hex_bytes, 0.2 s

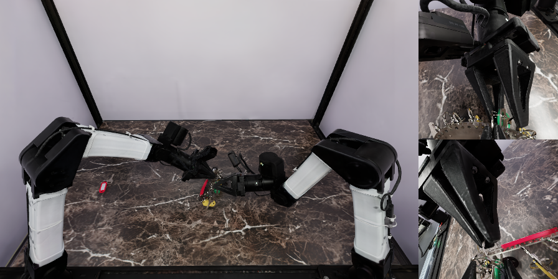R 31 582 440, -98 19 7, 19 66 73, 28. L 7 559 461, 85 50 -13, -16 1 -99, 2. Camera 656, 0 65 76, 100 0 0

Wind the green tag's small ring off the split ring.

7F87FB80280480380AB307FF7FC7FE8057FC804FFF
